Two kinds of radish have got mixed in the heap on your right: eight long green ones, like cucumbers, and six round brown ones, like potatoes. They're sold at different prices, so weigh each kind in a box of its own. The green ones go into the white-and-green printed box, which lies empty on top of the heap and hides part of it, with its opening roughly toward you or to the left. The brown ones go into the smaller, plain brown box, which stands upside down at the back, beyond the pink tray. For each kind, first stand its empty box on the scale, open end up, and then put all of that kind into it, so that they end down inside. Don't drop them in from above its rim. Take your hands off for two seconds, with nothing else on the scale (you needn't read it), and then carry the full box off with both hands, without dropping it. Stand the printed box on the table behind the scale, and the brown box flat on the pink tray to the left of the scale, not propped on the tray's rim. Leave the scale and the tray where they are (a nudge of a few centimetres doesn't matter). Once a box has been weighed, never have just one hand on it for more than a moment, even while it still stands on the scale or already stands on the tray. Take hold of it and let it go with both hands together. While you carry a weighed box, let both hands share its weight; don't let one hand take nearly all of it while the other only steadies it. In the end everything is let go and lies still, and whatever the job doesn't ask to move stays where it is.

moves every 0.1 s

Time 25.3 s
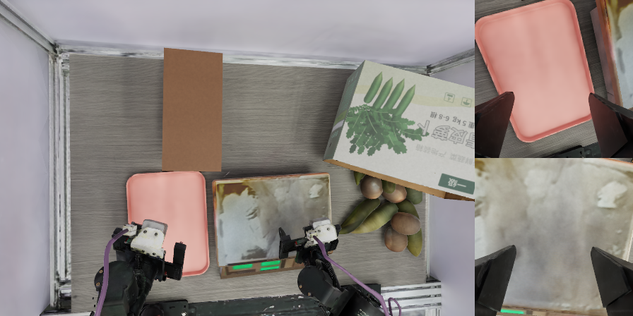C599 R571681205491571570598493520088 L486670203528578556596483476088

R493494513503496502500 L497502509501496496500
R487489525506492505500 L495503517503492493500
R486488527506492505500 L496503518503492493500
R482483535509490506500 L495503524504490490500
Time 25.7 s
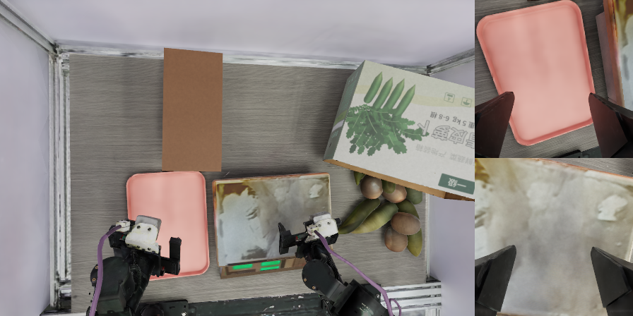C599 R570680209486570571597495523088 L484672205526578557596481482088

R478479538510488507500 L495501528505489489500
R475473545513486508500 L493502532506488487500
R477471542513487508500 L495501528506490488500
R475465545515487510491 L495502528506489487500
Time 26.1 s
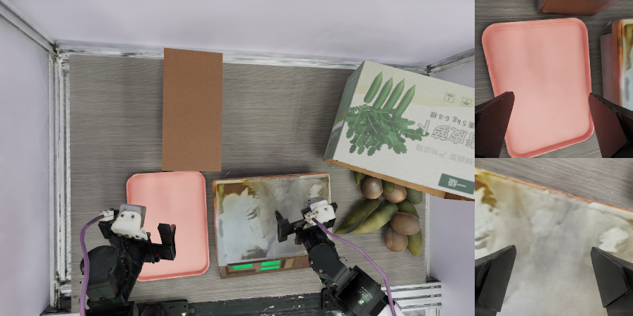C599 R567680218478566572595497532087 L481675211525575562596473493088

R474462548516486511491 L493502529506488486500
R475461553517486512494 L490504531506486486500
R476460556517486512462 L488506533506485485500
R476459555518485512462 L489505533506485485500
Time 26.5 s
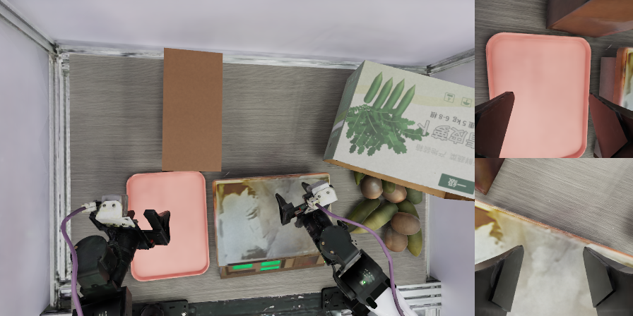C599 R564677231466558574591502540057 L477679218524571566593463507088

R475457554519485511471 L489503534507486485500
R476457554520485512463 L488503535507485484500
R477456554520484512465 L488503535507485484500
R478456552520485512475 L488503534507485485500
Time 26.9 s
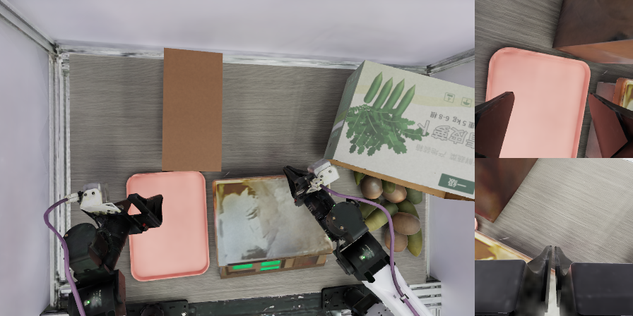C599 R560673245454548575586505550003 L473683226521568571585452520088

R480455553521484511495 L490502535507486485485
R480454552522484512500 L492502537508486485485
R481455550522484511500 L492502536507486485489
R486460551521487510500 L494503537507486485481
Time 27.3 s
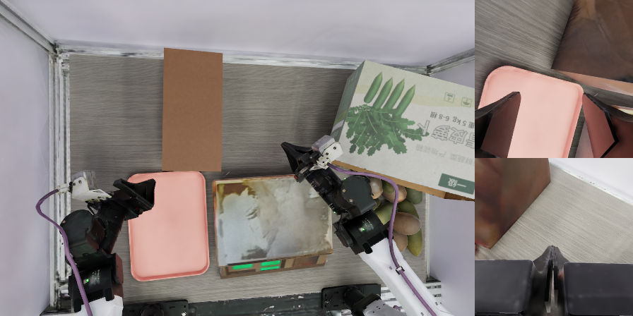C599 R557670259443535574580506559000 L471687234519564574575441531071

R490464551520489509500 L495502538507486485482
R493467547518491508500 L496501537507486487487
R495469533515493506500 L498502542507485486482
R495469519513495505500 L500501547508484485483
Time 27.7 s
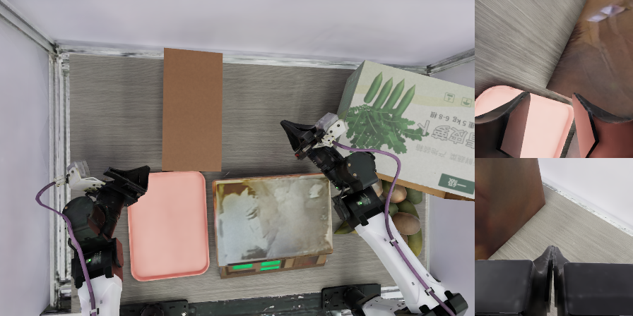C599 R557669271437527573577506564000 L469693242517562577562432540045

R493468509511495504500 L503501553508483483470
R493467507511496503500 L505498557509483482481
R494470507510497503500 L504491561511482482472
R495471507510498502500 L504487563513481482485
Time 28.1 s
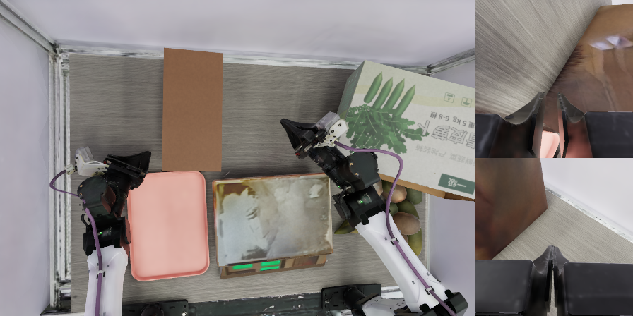C599 R556666272435523572575505566000 L471701253515560578543424550009

R496475506509498502500 L504487563513481481485
R498484504506499501500 L505489562512481480500
R499493502 L505489560512480480500
L504488556511481480500
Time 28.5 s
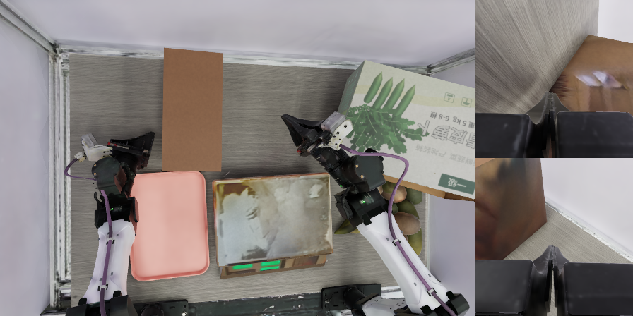C599 R555661273434517573574502567000 L474706267512555582520417553000

L502485546511484484500
R501502500 L502484541511486486500
R501502500 L502483536510487488500
R501502500 L503484533510489489500
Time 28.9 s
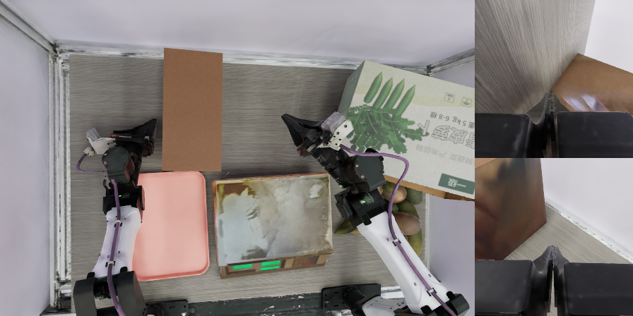C599 R555661273434517573574501567000 L475708275508552585502415552000

R501502500 L504485530509491490500
R501502500 L502485525508493492500
R500502500 L502485522508494494500
R500502500 L503485521508496496500
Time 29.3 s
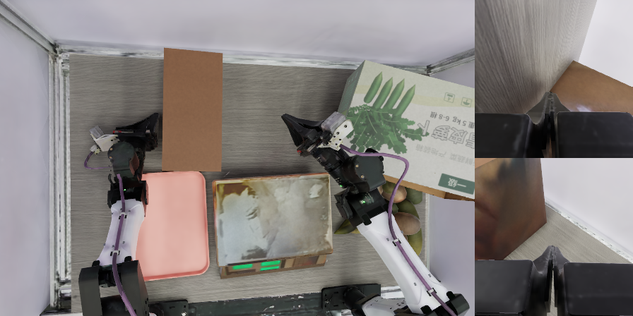C599 R555661273434517573574501567000 L476709279506551586493414551000

R500502499 L505486520507497497500
R500502499 L506488520507497497500
R500502499 L505488518507497498500
R500502499 L503487516507498498500
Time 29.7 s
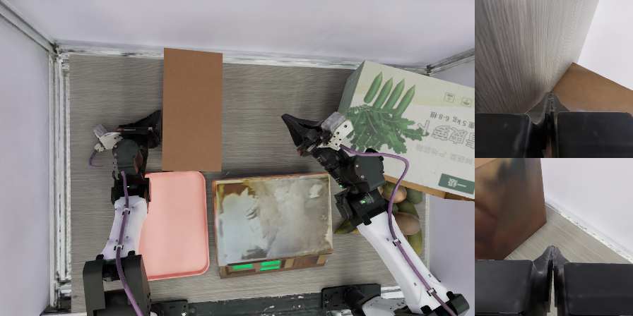C599 R555661273434517573574501567000 L478710281506550586490414551000

R500502499 L502485515507498499500
R500502499 L500483514507499500500
L500482514507499500500
L500482514507499500500
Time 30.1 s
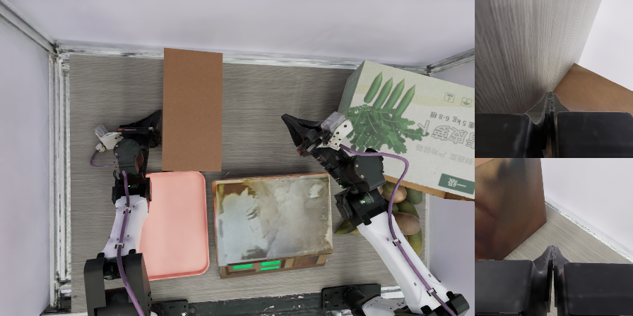C599 R555661273434517573574502567000 L478711281506550586489414550000

L500482514507499500500
L500484512506499500500
L501491507504499500500
L501498502
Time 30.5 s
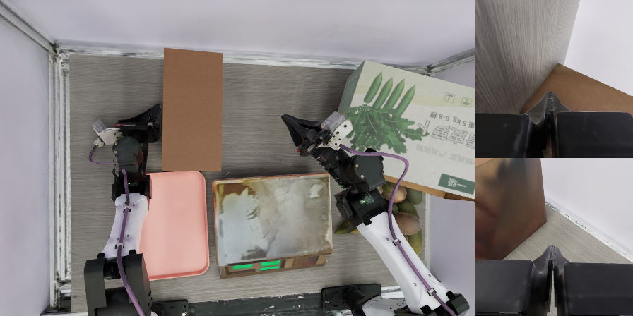C599 R555661273434517573574502567000 L478706285505545589488411545000

hold
L500503499
L500502499
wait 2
R500500497500495500500 L499501499
R499501495499490500500 L498501499
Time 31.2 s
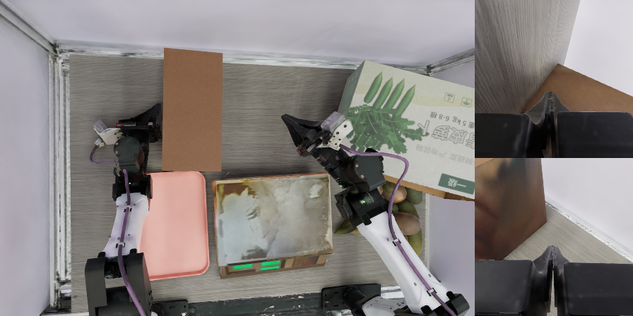C599 R555661273433517572573502568000 L478706285504545589488411545000

R499500492499485500500 L498501499
R499500491500483500500 L498501499
R499498494501486500500 L498501499
R496497496502490500500 L498501499
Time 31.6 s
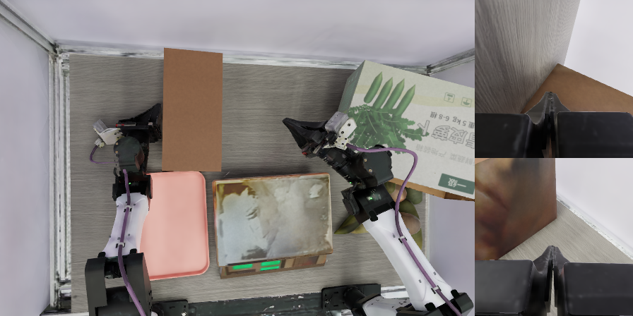C599 R556662271424518563565504576000 L478706285504545589488411545000

R495497498502494500500
R496498500502496499500
R498498501502497499500
R498498502
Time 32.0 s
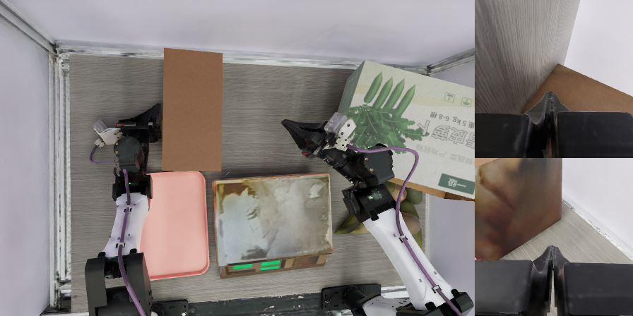C599 R555661270422517560562504579000 L478706285504545589488411545000

R499498502
hold
hold
hold
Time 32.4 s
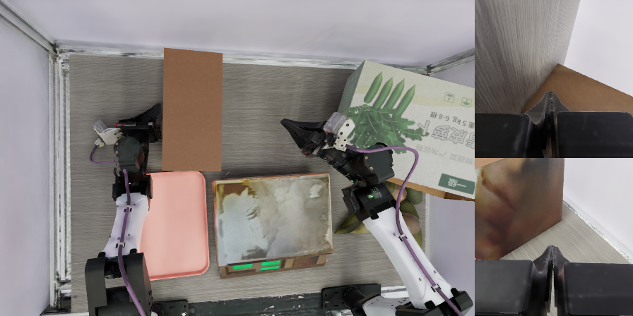C599 R554661271421517559560503580000 L478706285504545589488411545000

hold
R500500501 L508500499
R499500502 L516500498499499500500
R498500502 L524497498
R497500501 L531494498498498500500
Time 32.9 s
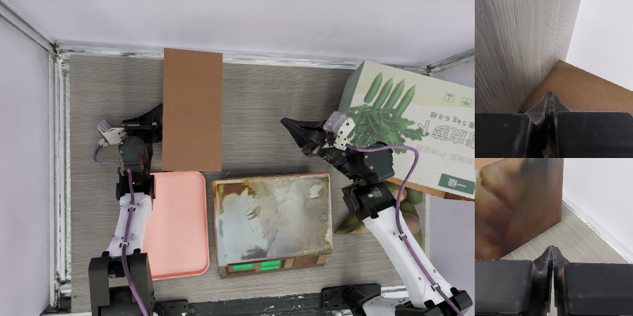C599 R554661271421517559561503580000 L482707285505545589489412545000

R497501500 L535492499499497500500
R496500499 L535488500499496500500
R496500499 L537484501501496499500
R495500500 L538482502501497499500
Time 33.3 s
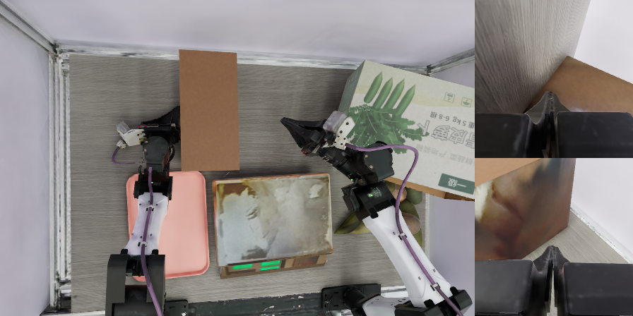C599 R554661271421517559561503580000 L493709284503548587490413548000

R495500500 L539478504503497499500
R495500500 L539476506503497499500
R495500499 L541476505504499499500
R495501499499502500500 L543476505504502499500
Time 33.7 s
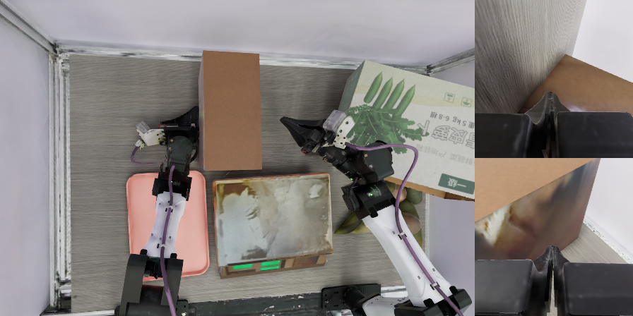C599 R554661272421517559561503580000 L505707284503548588491413548000

R489501499 L522470500505510501500
R484501500 L502464496506517503500
R478501499 L492455493506522505500
R474502497 L491442490507525506500
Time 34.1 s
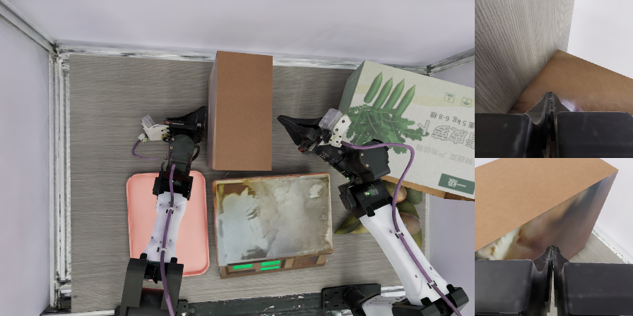C599 R551661272422517560561502579000 L507702284514547587499412547000

R474500496 L494436487508527506500
R475496497498502500500 L501437484509529507500
R475492498 L500442484509529507500
R475490498 L496444486509528507500
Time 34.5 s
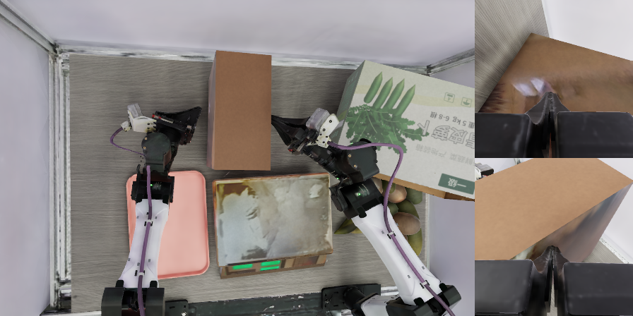C599 R545659273422517560561501579000 L504689281532543584513410541000

R474491497 L492445486510528506500
R473493496497501500500 L490446486510528506500
R472494495497501501500 L488450484510528506500
R472494495497501501500 L488454482510529506500
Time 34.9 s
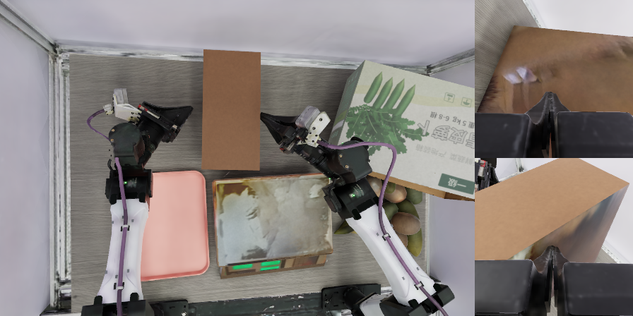C599 R539656273422517560561500579000 L499678280548540578526409531000

R473496495497501501500 L488461480510529507500
R472496495496501501500 L488468479510529507500
R472497495496501501500 L488478480509528506500
R472498495496501501500 L488489482508527506500
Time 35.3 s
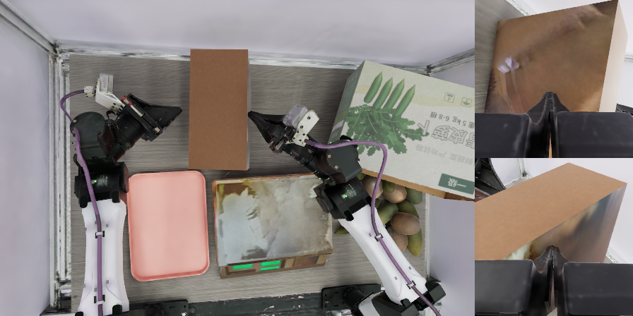C599 R532653273422517560561500579000 L493667277563536569538408513000

R471499495496502500500 L486501486505522504500
R469500495496502500500 L486508488503518503500
R467501495496502500500 L486511491501512501500
R465502494496502500500 L486508494501508500500
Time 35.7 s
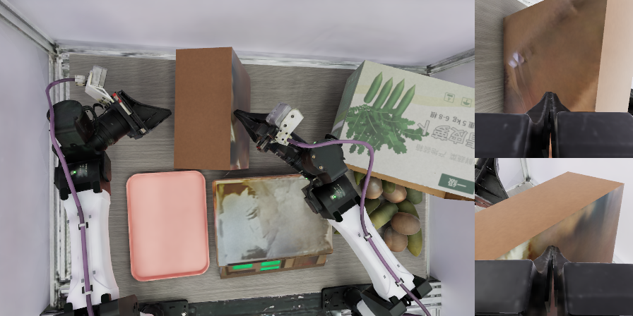C599 R524651274422517560561499579000 L488669276570536562542410505000

R466503494496502500500 L487507495501505499500
R467503494496502501500 L487506495501504499500
R473503494497501501500 L484509496502504499500
R479502495497501501500 L481513496502504499500
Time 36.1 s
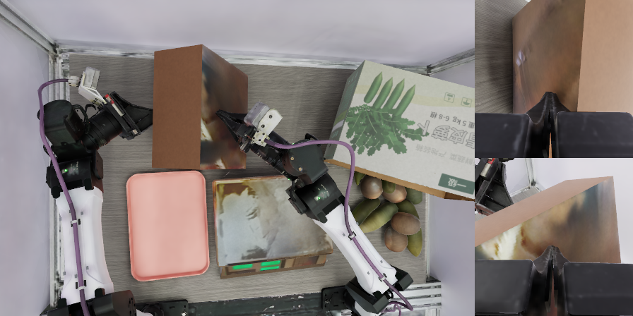C599 R515651273421518559560499580000 L483672276570536561543410504000

R487501496497501501500 L475521497502504499500
R492499496498502502500 L472526497502504499500
R494500495498502502500 L472529497502504498500
R494500495498502502500 L474530496502504498500
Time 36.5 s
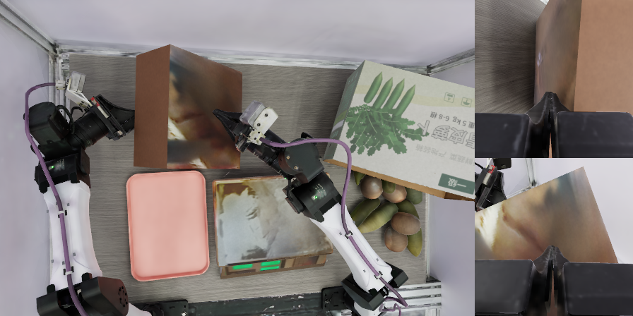C599 R514651274421518559560500580000 L473682276570537562543410505000

R494500494 L478531497503505498500
R494500494 L481530498504505499500
R494500494 L484531499504505499500
R495500495 L485531499505504499500
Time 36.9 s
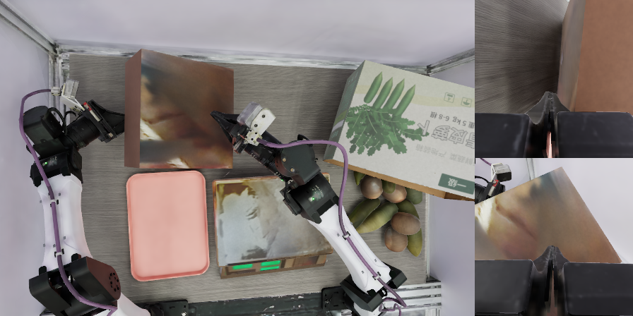C599 R512652272422519560561502579000 L466696275570538561543410507000

R498498497 L488530500505504498500
R501494500 L490529501506504498500
R503492501 L491524503507503500500
R503491501 L490519505508501501500
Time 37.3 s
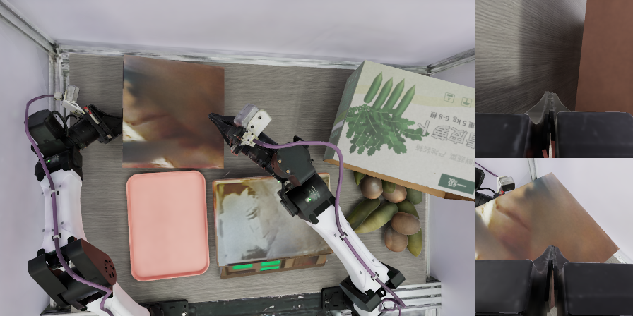C599 R512654272422519560561503579000 L462709275569539561544410508000

R503492501 L485504507511496505500
R503493500 L480494508514491508500
R503493500 L477492505513487510500
R502494500 L475488504513484512500
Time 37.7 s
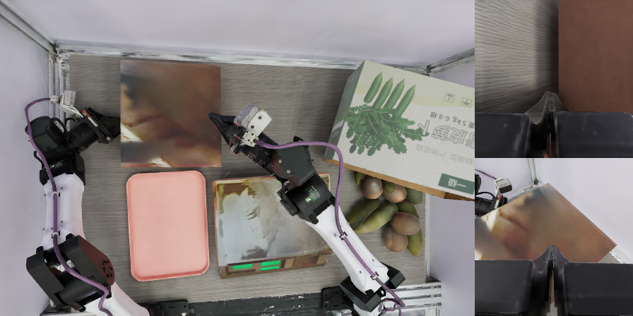C599 R512653272422518560561502579000 L459711276564536568548412501000

R502493500 L476488505509486510500
R502493500 L474489505509486510500
R502494499 L475489505508487509500
R501495499 L478489502508487509500
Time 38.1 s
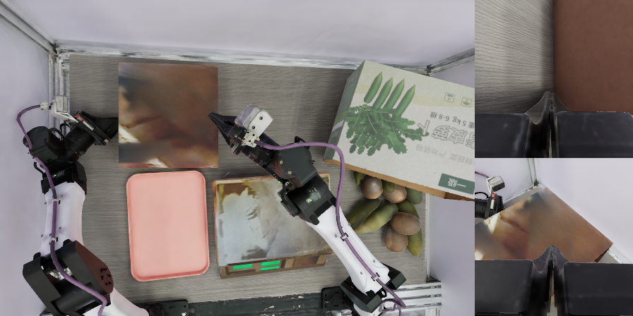C599 R512652272422518560561502579000 L455711276554535576555416499000

R500497499 L481489502506489507500
L482490500505490506500
R499504500 L483492498504490505500
R499504500 L484494494503490505500
